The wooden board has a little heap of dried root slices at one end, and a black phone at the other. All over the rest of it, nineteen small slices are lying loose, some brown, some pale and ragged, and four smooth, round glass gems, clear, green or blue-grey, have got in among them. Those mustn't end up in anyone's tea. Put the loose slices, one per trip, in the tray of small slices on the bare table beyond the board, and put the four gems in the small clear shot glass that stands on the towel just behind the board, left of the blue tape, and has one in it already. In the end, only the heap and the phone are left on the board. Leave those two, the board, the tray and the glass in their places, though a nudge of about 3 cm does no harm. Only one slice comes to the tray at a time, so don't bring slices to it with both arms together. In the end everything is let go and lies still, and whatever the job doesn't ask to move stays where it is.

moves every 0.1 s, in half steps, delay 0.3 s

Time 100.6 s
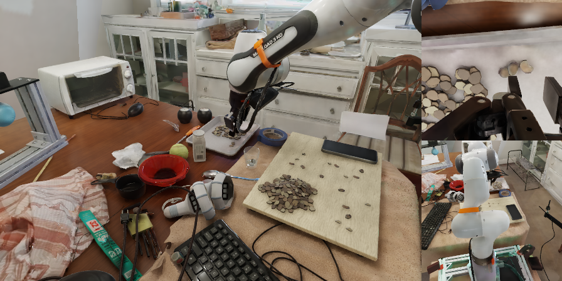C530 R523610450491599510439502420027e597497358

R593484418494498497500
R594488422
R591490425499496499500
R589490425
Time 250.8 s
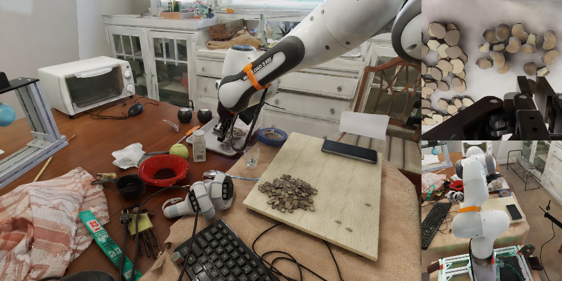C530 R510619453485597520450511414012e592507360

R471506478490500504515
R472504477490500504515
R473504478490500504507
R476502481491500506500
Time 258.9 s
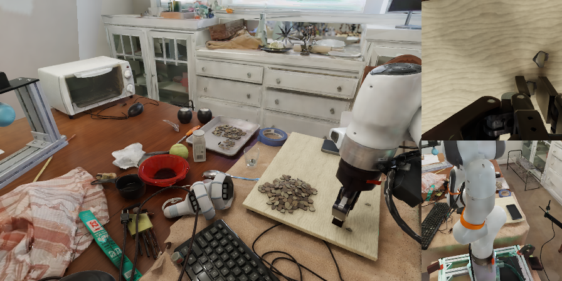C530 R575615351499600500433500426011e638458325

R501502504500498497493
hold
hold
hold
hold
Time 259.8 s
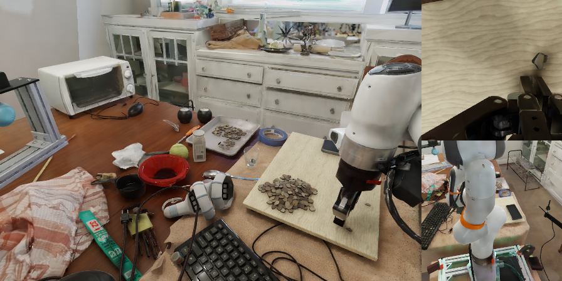C530 R575615351500600500433500426007e638458325

R498474516501500501493
R500448525503500503493
R501432550504500504493
R496418565504504510493
R496426579506504511493
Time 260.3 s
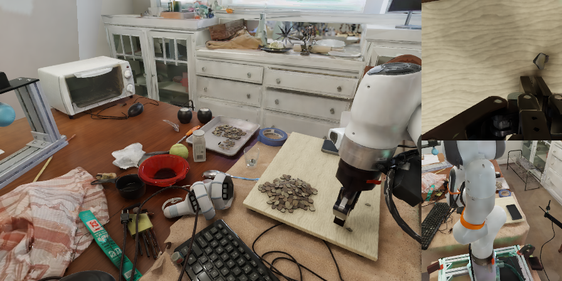C530 R576615351502600500434501425007e639458325

R496440588504502513493
R497458592504500510493
R497470595503500509493
R496478596504500507493
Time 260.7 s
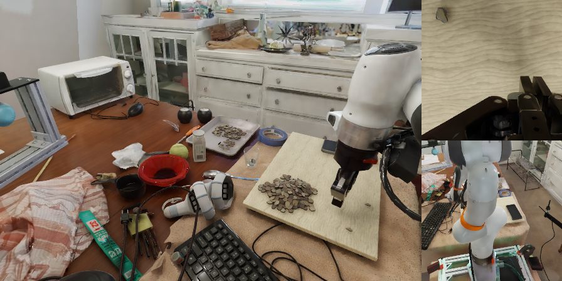C530 R576608361501600502434502425007e645457325

R493484599504500507493
R490490599504500507493
R486492600504500507493
R476494602506500509493
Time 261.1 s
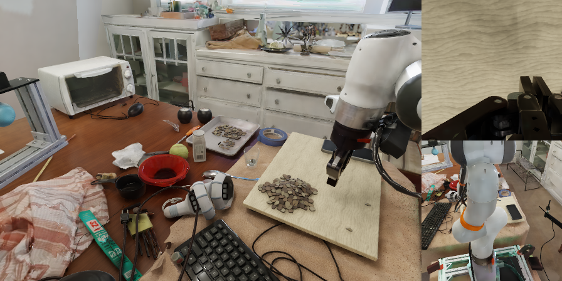C530 R578604375498600504434502425007e647457327

R468494604506500509493
R451494601506500509493
R439496598508500509493
R424496591508500509493
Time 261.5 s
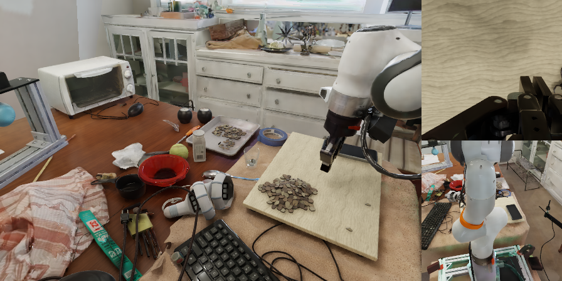C530 R579604388497600504435501424007e642458329

R416498582507500507493
R409496578507500507493
R406496575507500507493
R406496572506500506493
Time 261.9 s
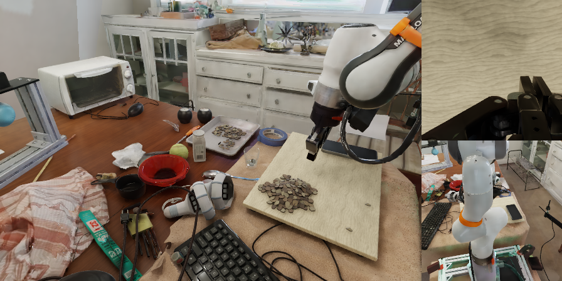C530 R572604401495600506435501424007e633460332

R406496572504500507493
R406494572504500507493
R406494572504500507493
R406494572504502507493
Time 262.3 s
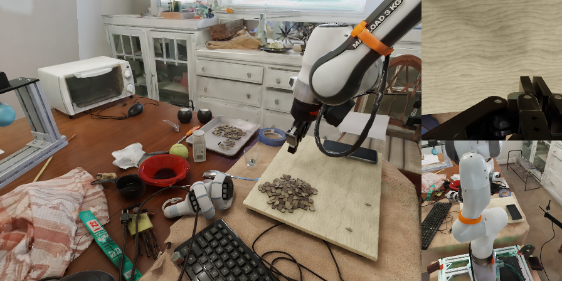C530 R561604411493599509435502424007e622465335

R406494572503502509493
R404492571503500509493
R403492572503500509493
R403492572504500510493
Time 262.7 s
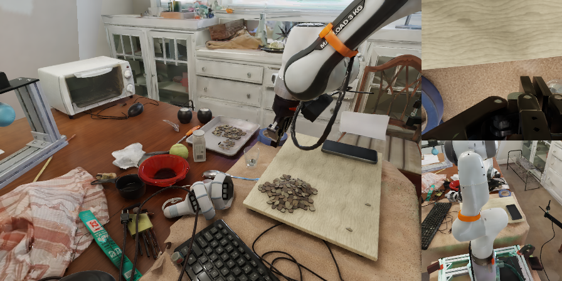C530 R550604420492599511436503423007e614470339

R402492571504500510493
R402492571504500510493
R402492571503500509493
R400494572503502509493
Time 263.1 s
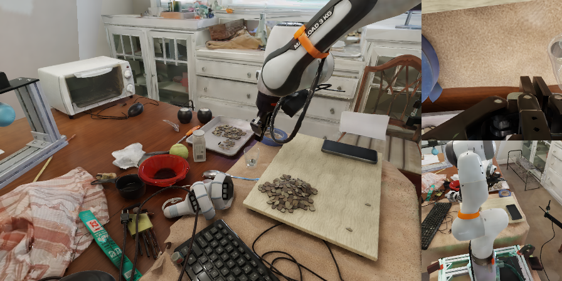C530 R539604429490599513436503423007e607477344

R399498571504502510493
R400510569503502511493
R403522567503502511493
R412536561503504511493
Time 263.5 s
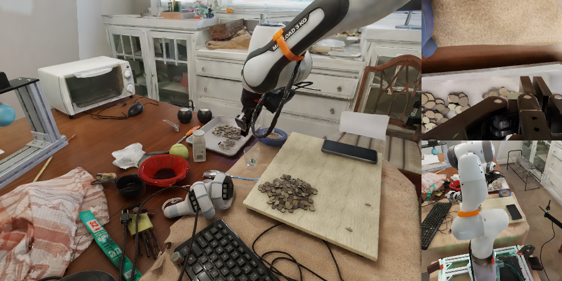C530 R528605438489598514437504422007e601485348

R422542554503504511493
R433536543501504510493
R443530533501504510493
R450520526500504508493
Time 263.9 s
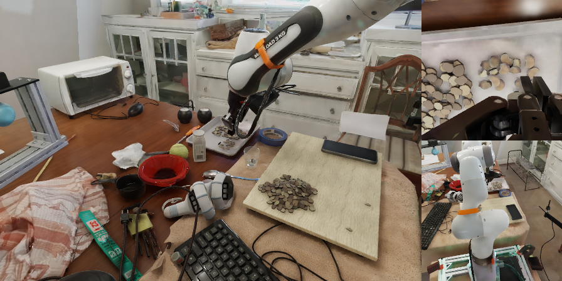C530 R518610447487598516438504422007e595495354

R456514521500506508493
R460506516500506508493
R463502514500506508493
R469498511500506508493
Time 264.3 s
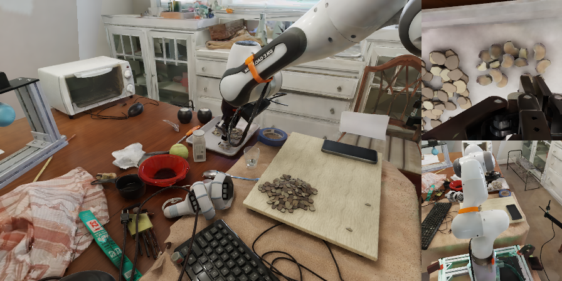C530 R513617451486598517438505421007e592504358

R470498510500506508493
R470498510497508508493
R472494508497508508493
R473492507498508510493
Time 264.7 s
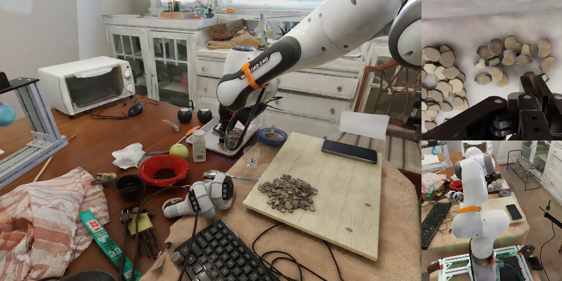C530 R511621452486598517439505421007e591509359

R474490505500506508493
R477490503500506508520
R477490503498506507520
R479490501498506507519
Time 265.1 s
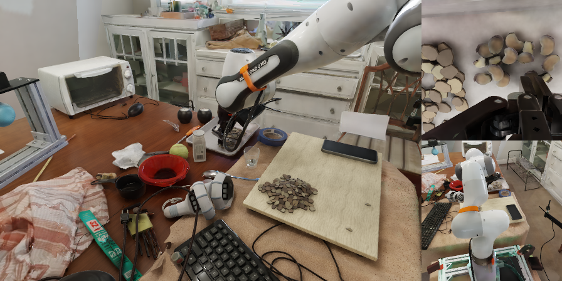C530 R510622453486598517439505421007e591511360

R479488501498506507511
R480484503500508508500
R483484503498506507500
R489486503500504506500
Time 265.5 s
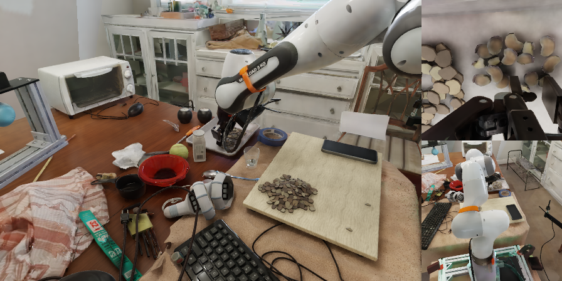C530 R510623453486598517439505421026e590511360

R493492501
hold
hold
hold
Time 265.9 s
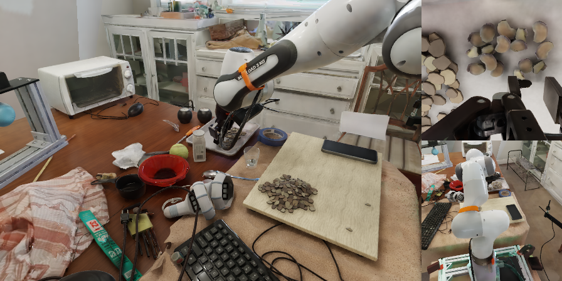C530 R508621454484597517437503423027e591512361

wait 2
R513472490
R523446480499500499500
R536424468497500497500
R547410454496498496500
R563416436494498491500
R577426425494496489500
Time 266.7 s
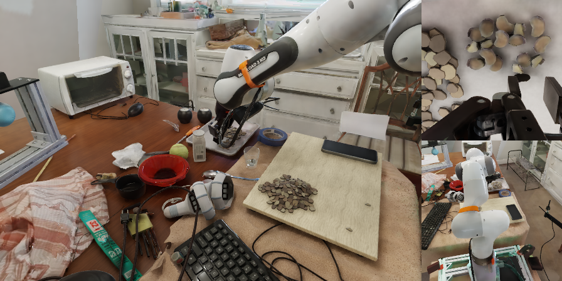C530 R508618454483597517436502423027e591509360

R592448413494496489500
R600464411494496489500
R604478409494494489500
R604486412499494490500
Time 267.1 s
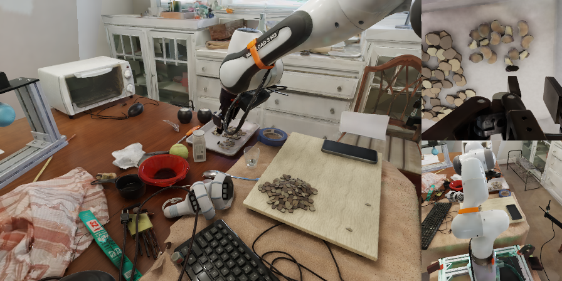C530 R512607449482597515435500424027e595498356

R601488415500494492500
R600490414500494492500
R599488415502494493500
R597486416500494494500
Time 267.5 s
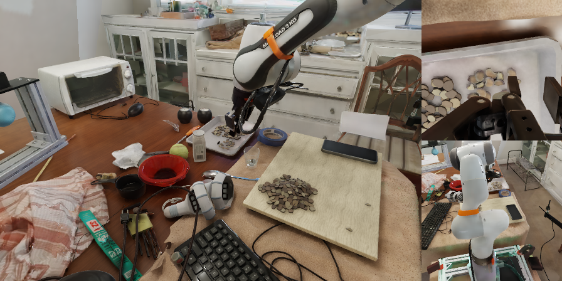C530 R523605438486598511435500424027e600486350

R596486418500494494500
R594484419500494494500
R593484421500494494500
R591484422501494496500
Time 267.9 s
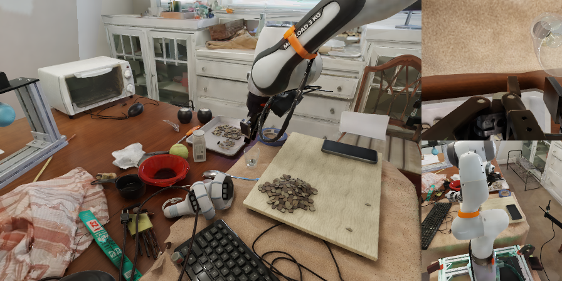C530 R534605427489599509436500423027e606478345

R590484420500496497500
R589484422
R587484420500498497500
R586484422
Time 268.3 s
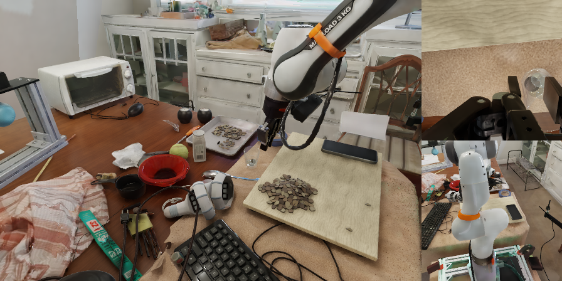C530 R546605416492599507438501422027e613471340

R584484420500498497500
R583484422
R582484423499498499500
R580484422
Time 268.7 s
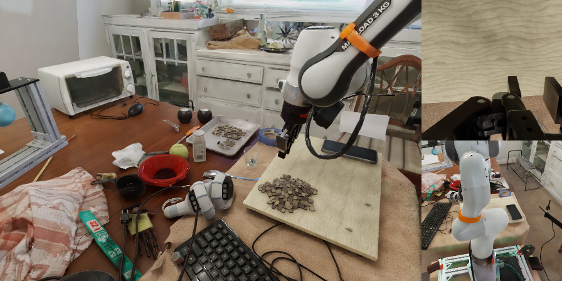C530 R557605406494600506438501421027e622465336

R579484423499500499500
R577484422
R576484423499500501500
R575484422499498501500
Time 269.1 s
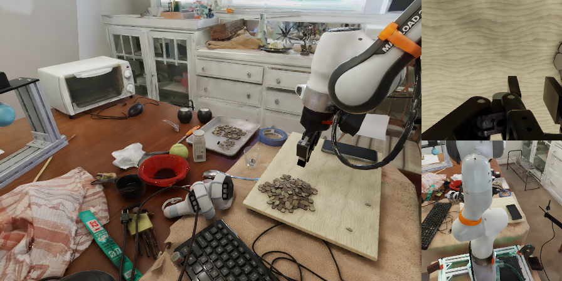C530 R569605395497600504439501421027e631461332

R576484423
R574484425497498503500
R576484426
R577484427497500503500
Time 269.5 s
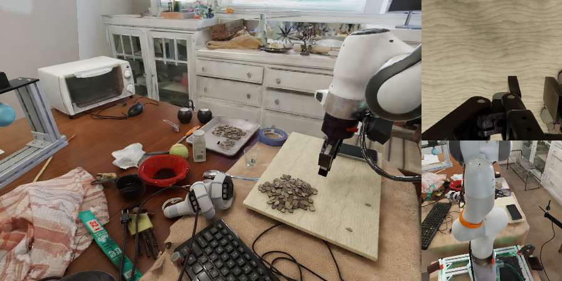C530 R579605385500600503439502420027e642458329

R573494432
R566502436497500500500
R552504450
R534514466
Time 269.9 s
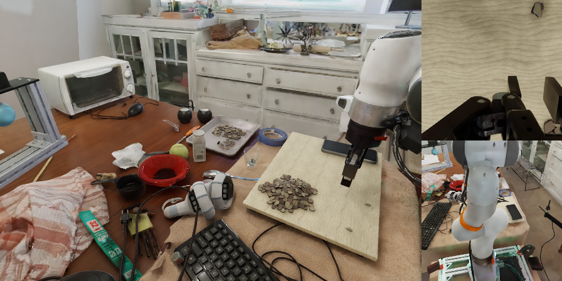C530 R590605374500600501440501420027e654456325

R521520479
R513524490
R509526494
R508526500
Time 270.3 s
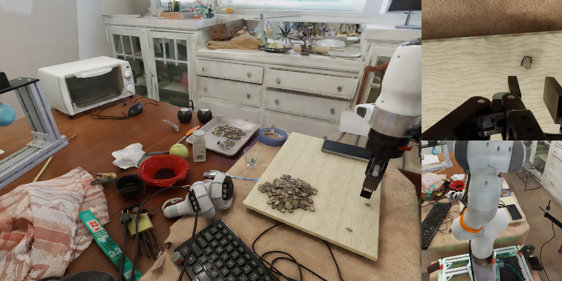C530 R597608366501600499440500420027e660456322

R508526503
R507522504
R506522506
R504522507
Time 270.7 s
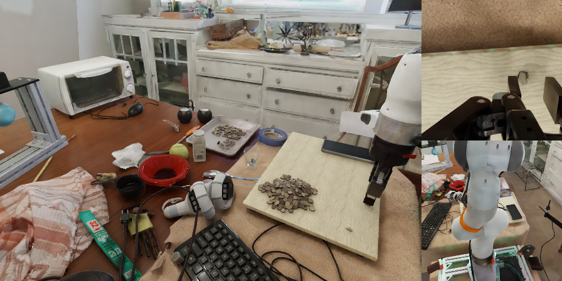C530 R599611364500600499440499420027e659456323

R503518509
R503514509
R501508507
R500504508
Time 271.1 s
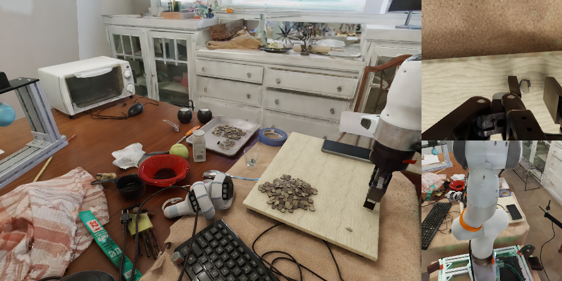C530 R599613364500600499440499420027e655456324

R498502507
R498502507
R498502507
R500502506
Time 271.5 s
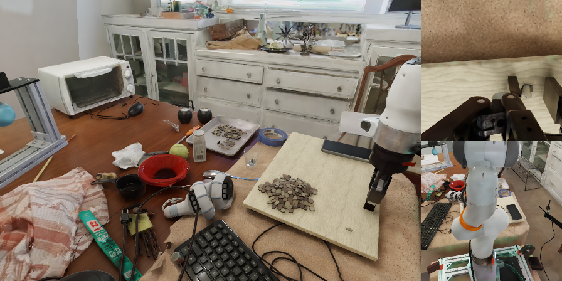C530 R600615364501600499440500420027e653456325

hold
hold
hold
hold
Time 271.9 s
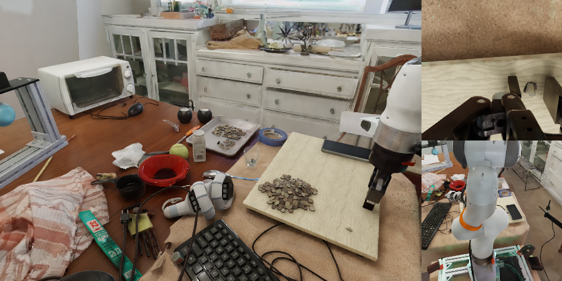C530 R600615365500600500440500420027e653457325

hold
hold
hold
hold
hold
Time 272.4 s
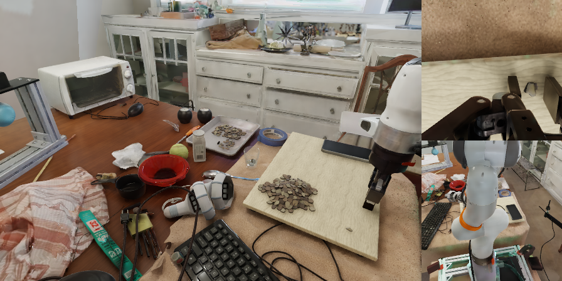C530 R600615365500600500440500420027e653457326

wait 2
R501500499500500500473
R501500499500500500473
R501500499500500500475
R501500499500500500485
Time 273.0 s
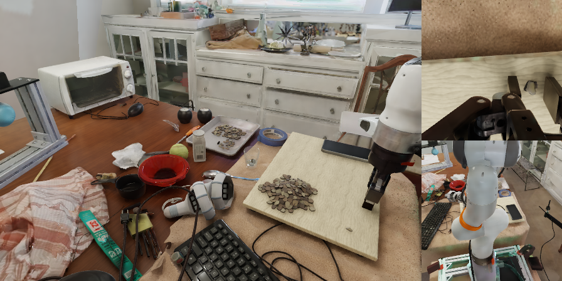C530 R600615365500600500440500420026e653457326

R501500499500500500493
R501500499500500500493
R493474507501500501493
R486446517
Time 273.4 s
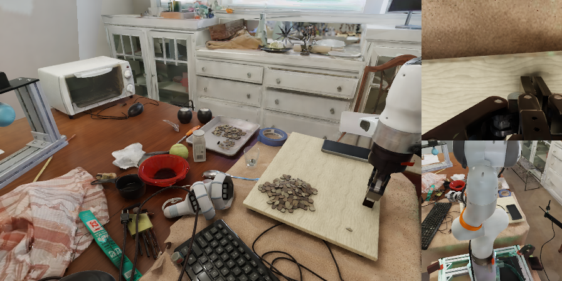C530 R599615365500600500440500420007e653457326

R470430535503500503493
R458420546
R446434556504500504493
R441452560
R437474561501500504493
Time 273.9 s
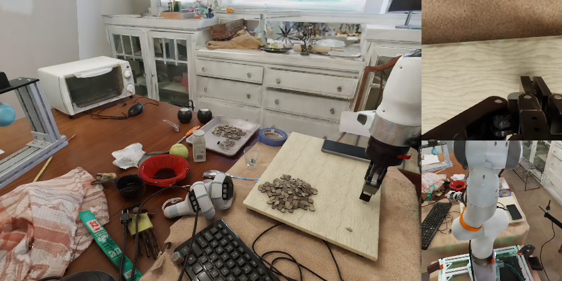C530 R597610368500600501440501420007e656456324

R436490566
R435502571500496500493
R434508576
R431510578501494499493
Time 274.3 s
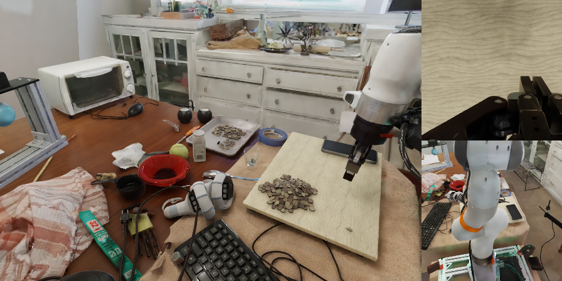C530 R588603377495600505438501421007e657457324

R428510581503496500493
R428508581
R427508583503496503493
R427508583503494503493
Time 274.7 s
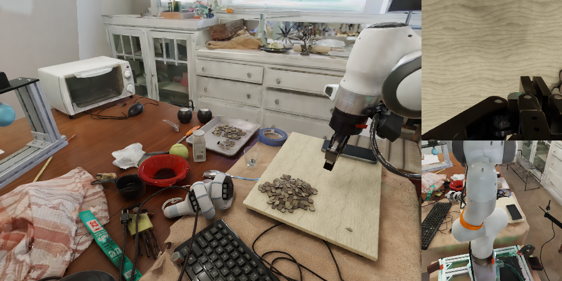C530 R579602387495600506438501421007e646457328

R428508581503494503493
R425508578503494503493
R423510575501494501493
R424510574501494501493
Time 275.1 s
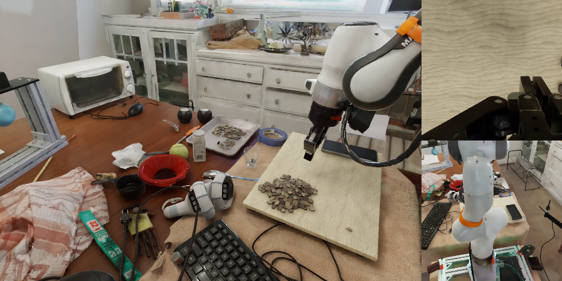C530 R569602399493599508438502422007e634460332

R424510574
R426510573499496501493
R424508571497496503493
R423508570499496504493
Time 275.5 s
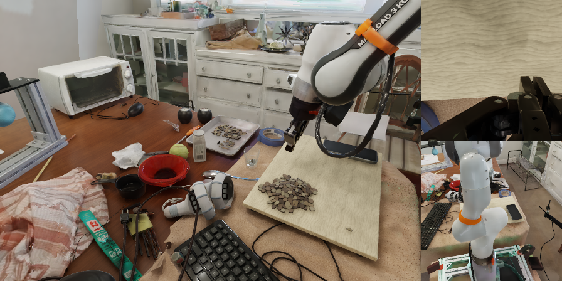C530 R559602410491599511438503421007e624464335

R421508568499494504493
R420510567497494503493
R420510567497494503493
R419510568497496503493
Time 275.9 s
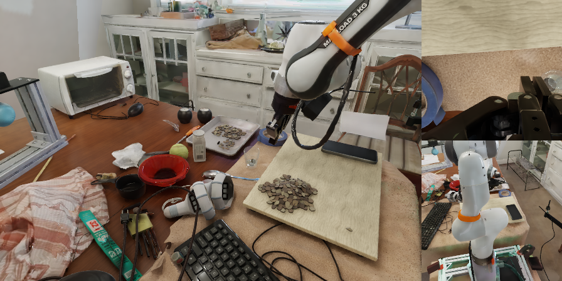C530 R548602421490598514438504422007e615469339

R419510568499496504493
R416510568497496506493
R416512568497496506493
R416516568496496504493
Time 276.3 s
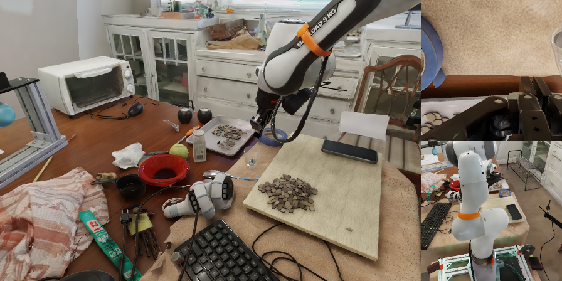C530 R538602431488598516438506422007e608476343

R416518568496496504493
R419532565497496506493
R420542564497496506493
R427558557497496506493
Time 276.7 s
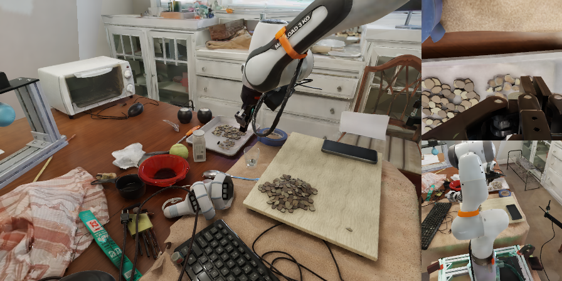C530 R527602441487597518438506422007e602484348

R437564547496498504493
R449560539494498506493
R460554528494498506493
R467546521493500504493
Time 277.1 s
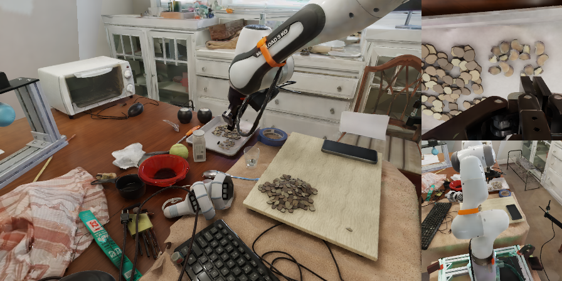C530 R518607450485597520439507421007e596494354

R474538514493500504493
R477530508493500504493
R480526505493500504493
R483522503491500503493
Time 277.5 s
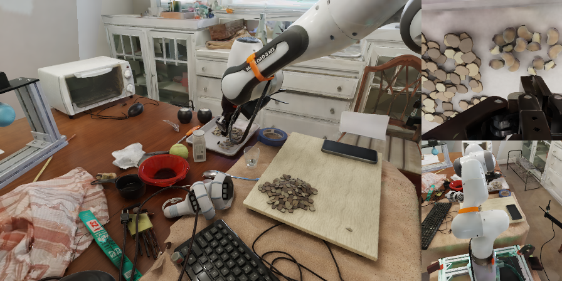C530 R513614454485597521440508421007e593504358

R486522503490500504493
R487522501490500504493
R490520501491502506493
R492516500493502504493
